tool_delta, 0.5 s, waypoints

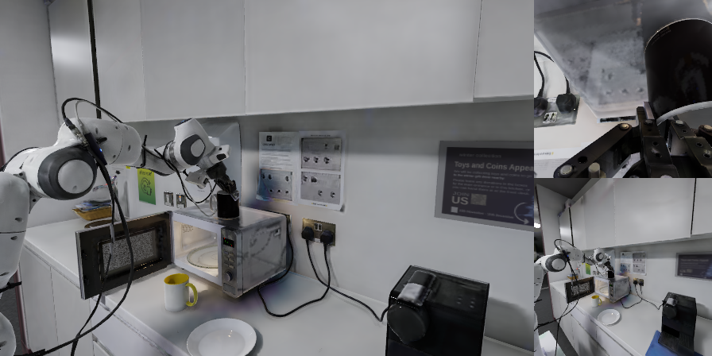R -126 238 1168, 46 82 35, -61 0 79, 10. Camera 579, 0 14 99, 100 0 0

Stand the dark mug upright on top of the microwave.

R495501505500499501490
